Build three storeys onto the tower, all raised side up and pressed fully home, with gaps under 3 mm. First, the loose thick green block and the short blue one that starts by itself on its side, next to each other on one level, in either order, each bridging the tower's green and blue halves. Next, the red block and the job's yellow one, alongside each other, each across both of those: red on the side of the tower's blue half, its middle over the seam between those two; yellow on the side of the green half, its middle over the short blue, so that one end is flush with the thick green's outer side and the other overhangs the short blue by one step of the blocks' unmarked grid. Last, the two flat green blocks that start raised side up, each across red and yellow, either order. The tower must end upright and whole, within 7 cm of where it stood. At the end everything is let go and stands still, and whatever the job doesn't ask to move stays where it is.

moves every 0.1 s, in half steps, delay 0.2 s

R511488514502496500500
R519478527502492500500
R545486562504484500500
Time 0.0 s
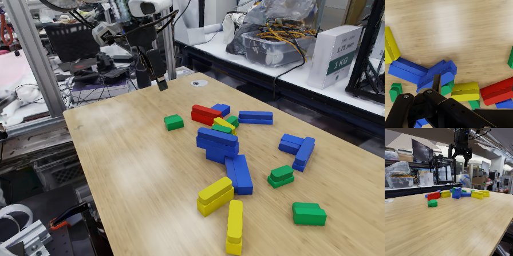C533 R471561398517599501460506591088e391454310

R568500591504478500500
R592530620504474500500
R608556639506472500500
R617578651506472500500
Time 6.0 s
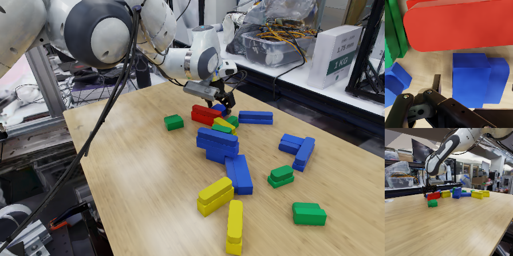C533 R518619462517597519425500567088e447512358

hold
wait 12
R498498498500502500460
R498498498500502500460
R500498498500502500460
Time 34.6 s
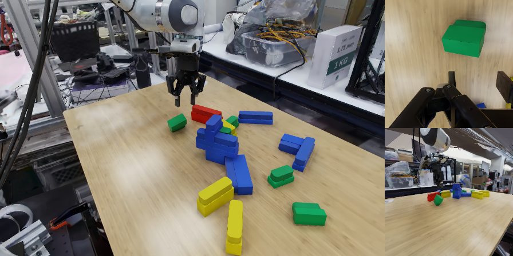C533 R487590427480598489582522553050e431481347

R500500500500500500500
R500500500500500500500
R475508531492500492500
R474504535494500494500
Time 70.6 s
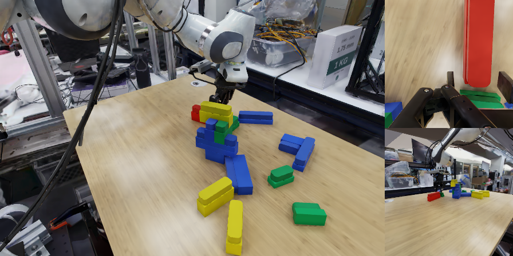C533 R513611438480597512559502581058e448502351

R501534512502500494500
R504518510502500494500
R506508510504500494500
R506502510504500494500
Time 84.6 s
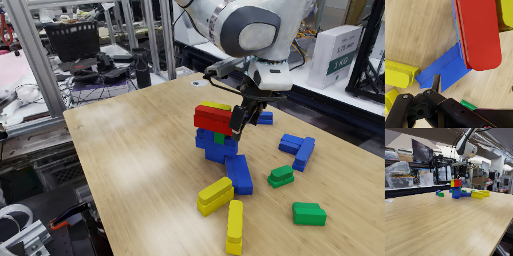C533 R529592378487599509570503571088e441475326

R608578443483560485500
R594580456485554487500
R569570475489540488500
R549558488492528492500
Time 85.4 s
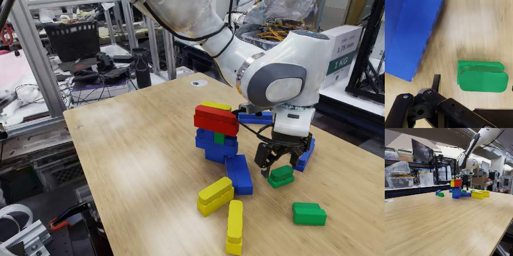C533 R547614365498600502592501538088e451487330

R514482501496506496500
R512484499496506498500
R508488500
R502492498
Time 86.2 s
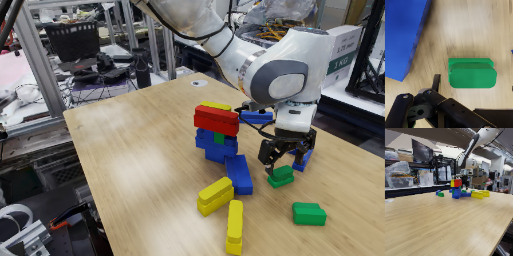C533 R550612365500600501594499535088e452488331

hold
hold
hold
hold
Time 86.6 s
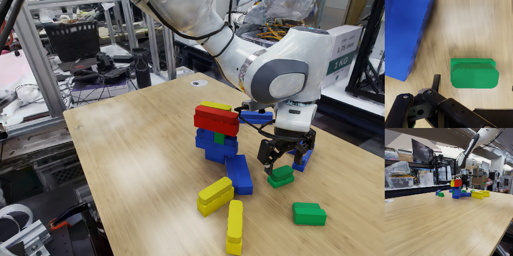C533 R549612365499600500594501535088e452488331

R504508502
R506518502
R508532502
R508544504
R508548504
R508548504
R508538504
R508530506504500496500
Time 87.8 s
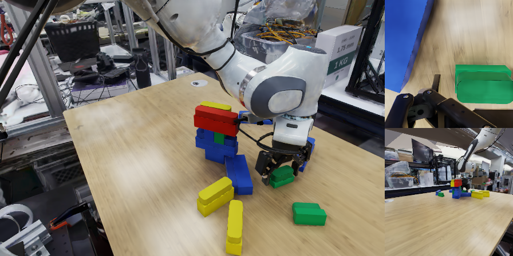C533 R548620364497600499593503535088e454492332

R508506508504500496500
R508506508504500496500
R506506508
R504506506
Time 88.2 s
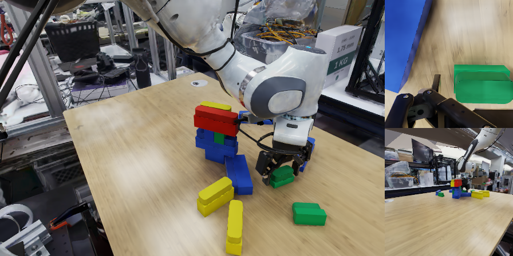C533 R549620364498600499593502535088e454493332

R500504504
hold
hold
hold
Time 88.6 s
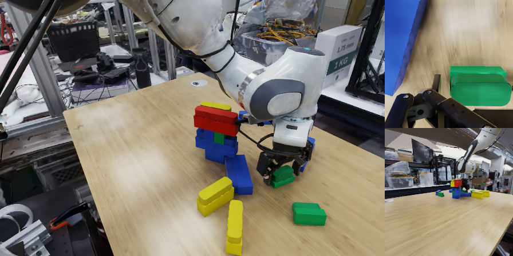C533 R550621365500600499593501536088e455493332

hold
hold
hold
hold
hold
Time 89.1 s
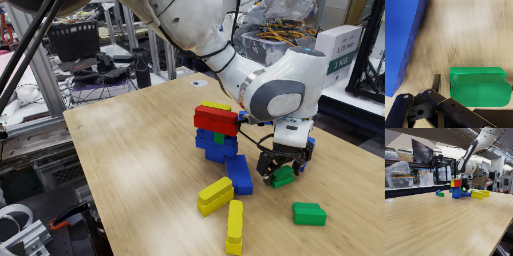C533 R550621365499600500594501535088e455493332

R498498500500498500461
R498498500500498500461
R498498500500498500464
R498498500500498500474
R498498498500498500484
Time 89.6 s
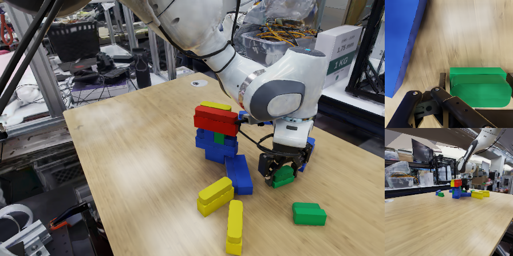C533 R550621365499600500594501535066e455493332

R498498498500498500487
R498474498500498500487
R498452500500498500487
R492408502500494500490
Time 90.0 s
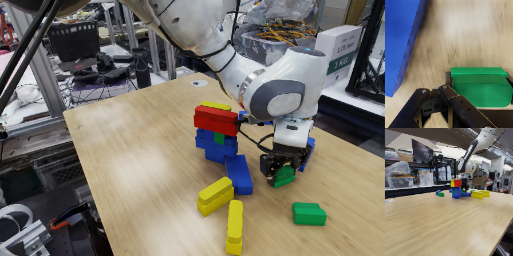C533 R550621365499600500593500536063e454492332

R486372503500492502490
R466340510498486504490
R451320514496480504490
R429322525496472504490
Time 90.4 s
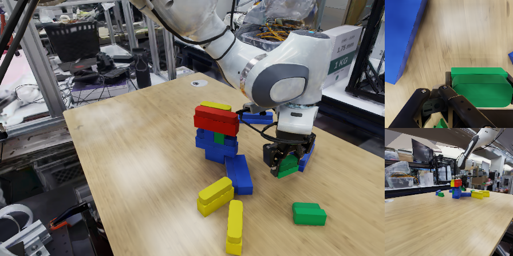C533 R551608367501600502592498539063e450487330

R413330534494464502490
R392358547492456502490
R378382558492450502490
R367420566492444502490
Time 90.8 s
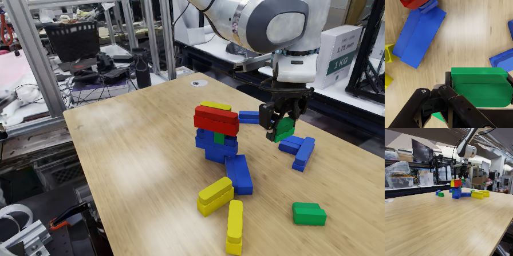C533 R544582375501600504584497554063e440475327

R361448570492440500490
R373480562490442500490
R384502551490446500490
R415518532492458500490
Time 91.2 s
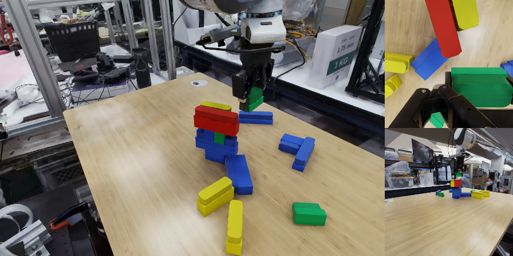C533 R525571389499600504565497576063e430468326

R445528517494470498490
R476520499496482496490
R494512490496490494490
R501500488496496494490
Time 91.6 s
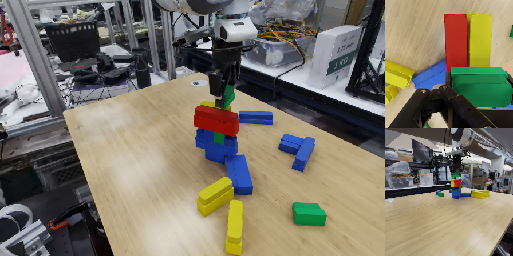C533 R513575395497600502550500587063e426465326

R504494490496498496490
R504492492
R504492492
R504494492
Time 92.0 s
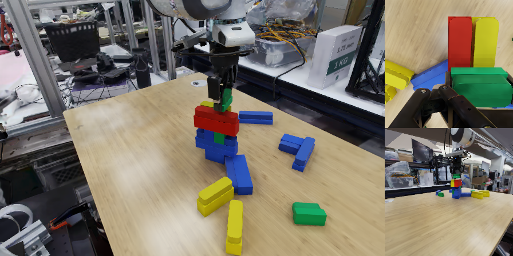C533 R513576395498600502548500588063e425465326

R502496494
R500498496
hold
hold
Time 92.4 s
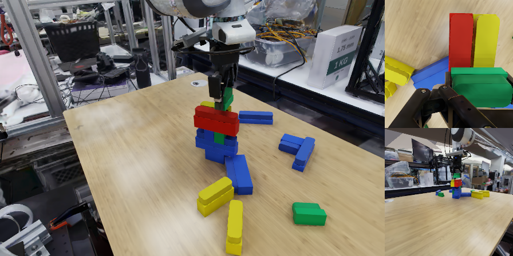C533 R514575394499600501547500588063e425465326

hold
R502510500500502500490
R504518502
R502522502
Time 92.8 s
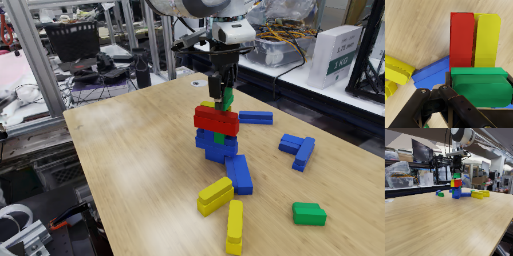C533 R514575394499600500547500588063e425465326

R502524504
R504524504
R504522506
R506518508
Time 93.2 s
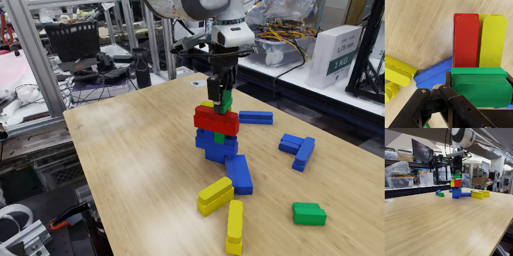C533 R513577393498600500547501588063e425465326

R508514508
R510510510
R510510510
R510512510
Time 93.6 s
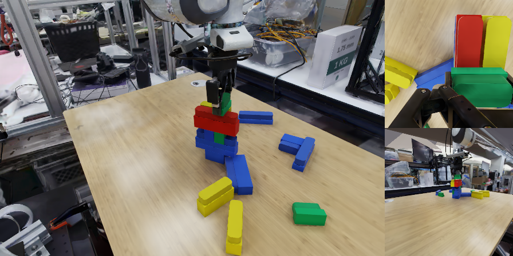C533 R512578392498600500547501588063e425465326

R510516510
R510518508
R508518508
R508520508
R508522508
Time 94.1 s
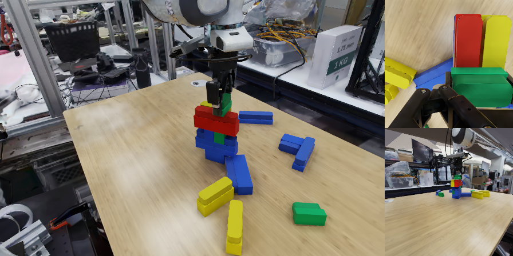C533 R512579393499600500548501588063e425465326

R508526508
R508528508
R508530508
R506536506
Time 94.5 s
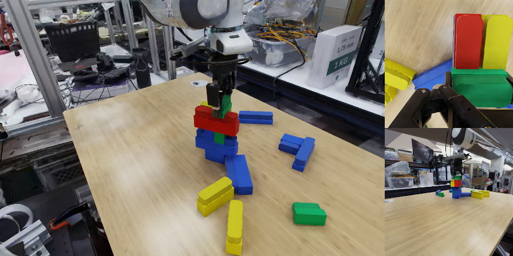C533 R513580393499600501548500588063e425465327

R504538506
R504542506
R502542504
R504532506
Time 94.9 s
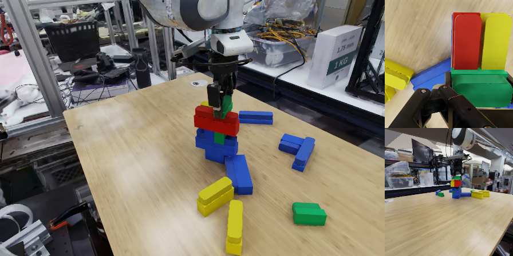C533 R513582393500600501548500588063e426466327

R504522506
R504516504
R504516504
R504516504
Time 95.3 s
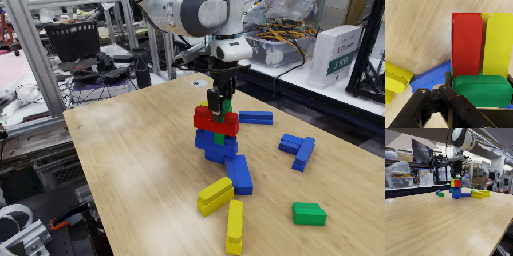C533 R513584393499600501548500588063e427466328

R504516504
R504516504
R504512504500502498525
R504510504500502498525
R504504504500500500525
R504494504502500500515
R506464504502500500506
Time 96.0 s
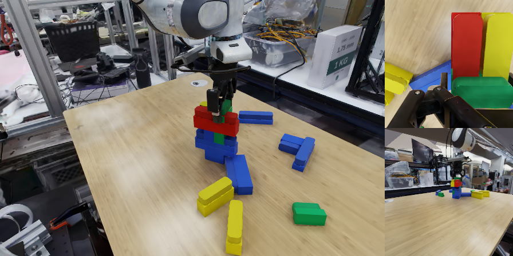C533 R513585393499600500548500588082e427467328

R506438506
R506394508500502498500
R500358508498502498500
R508368552490510490500
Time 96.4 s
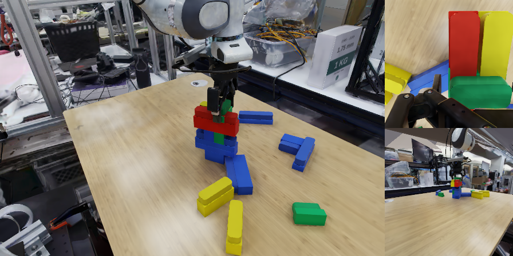C533 R514582394501600501549499587087e427466328

R514392595483516481500
R520460633479520477500
R527522655477520477500
R537584650477520479500
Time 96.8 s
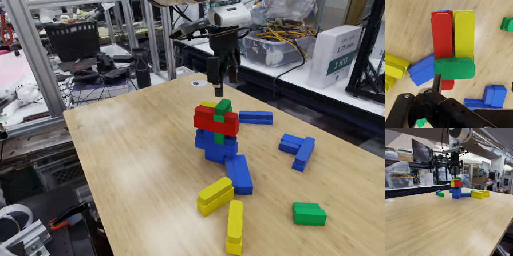C533 R516566404510599495554499584087e425468331

R548620638479520481500
R551644614483518483500
R552652596485516485500
R545644570489514488500
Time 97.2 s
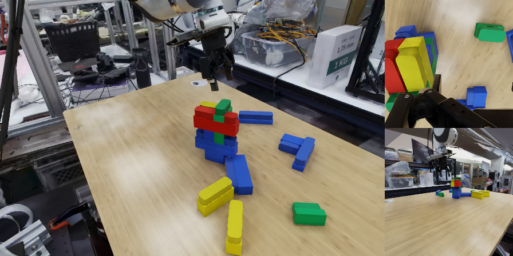C533 R518581425520597485560500580087e431480346

R540632554492510490500
R534602539496506492500
R529576527500504494500
R525538519
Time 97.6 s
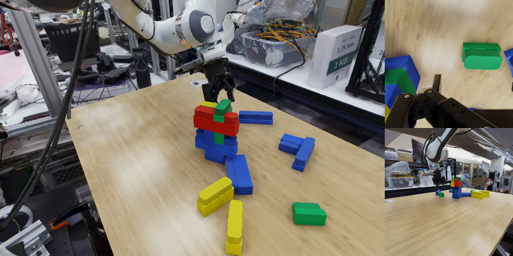C533 R520604432524594478564502576087e436496358

R521508513
R518490509
R514482509
R512484507
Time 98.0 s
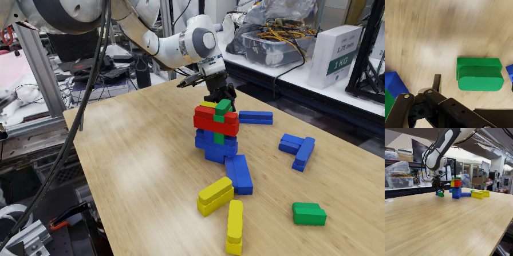C533 R522611434525594478565501576087e438503361

R508490504
R504496500
R500502496
R498502494
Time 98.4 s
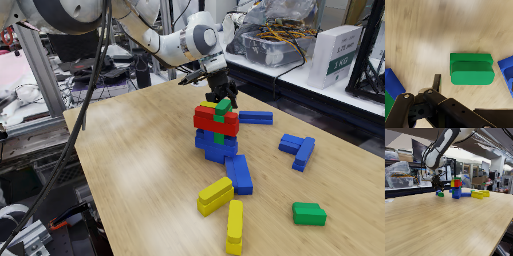C533 R524609435527594479565499576087e438503361

R498502494
R498500496
hold
hold
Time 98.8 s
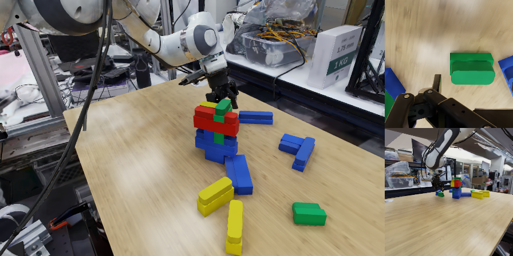C533 R524609435526594478565499576087e438503361

hold
hold
hold
R498498500498488508471
R498494500497476512471
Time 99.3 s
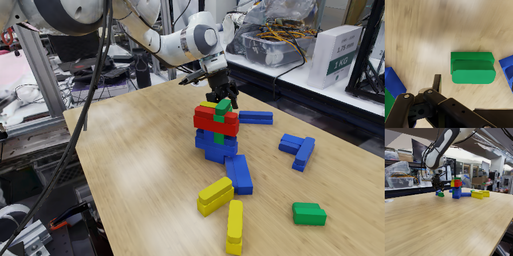C533 R524609435526594478566500575087e438503361

R500492500497456518473
R500490502495442524483
R500490500495426528493
R500488500497416532500
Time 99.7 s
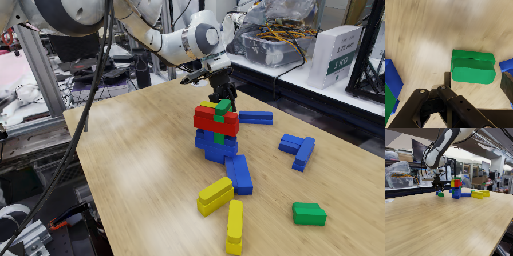C533 R524609434523595479552506585057e440503359

R498490498497408532500
R498490498499406532500
R496492498501404530500
R494494500503402528500
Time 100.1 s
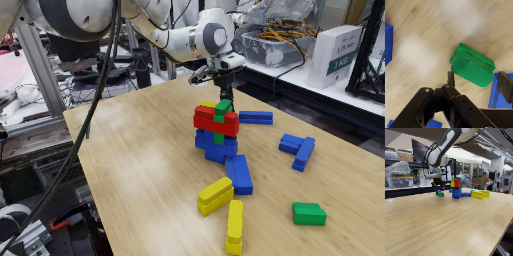C533 R525608434515598486510513599057e444503355

R494498500505402526500
R494502500507402524500
R492508500509408522500
R492510500509416518500
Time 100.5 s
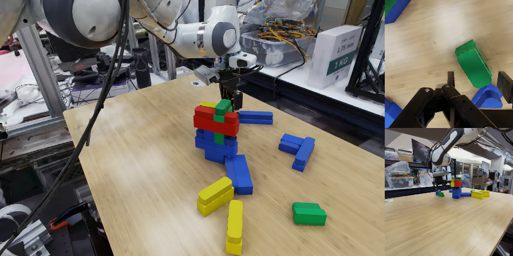C533 R526608433506600494455508589057e450503350

R492512502509434514500
R492512504506448510500
R490508508504466506500
R490504510504480502500
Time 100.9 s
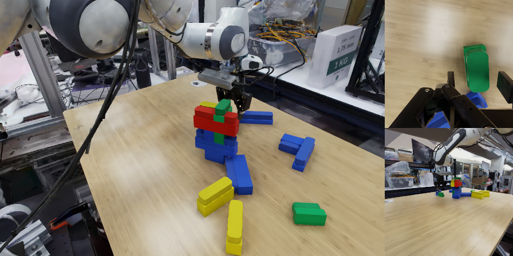C533 R527609432500600498430502572057e452504347

R492500510502490500500
R494498510502494500500
R496498508
R496498506
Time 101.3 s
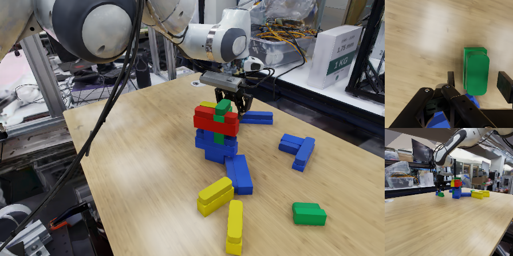C533 R526610433499600498426500567057e453505346

R498500504
R498500502
hold
hold
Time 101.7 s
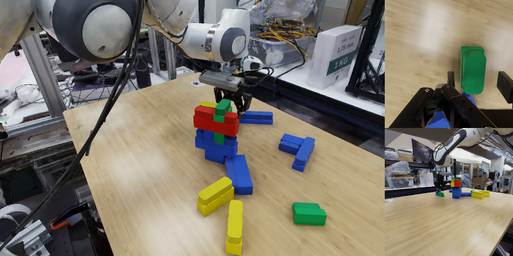C533 R525609433499600499425500566057e453505346

hold
R504512502
R504524504
R506538506
R508548508
R510548508
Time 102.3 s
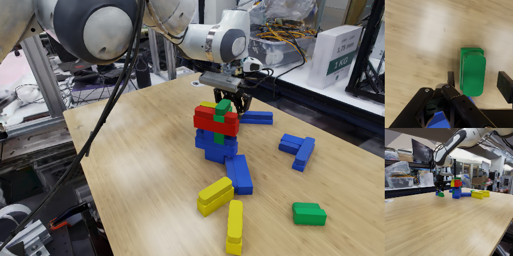C533 R525611433498600499425499566057e454506346

R510546508
R510534506
R508524504
R510512504500500494500
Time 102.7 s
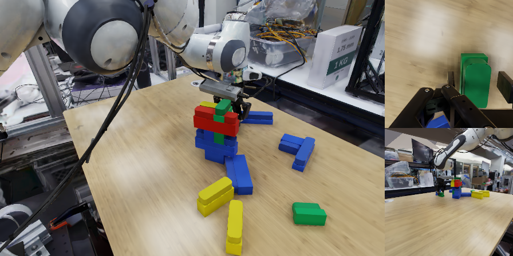C533 R524619433497600499425498566057e455509347

R510506502500500494500
R510502502500500494500
R510500502500500494500
R510500502
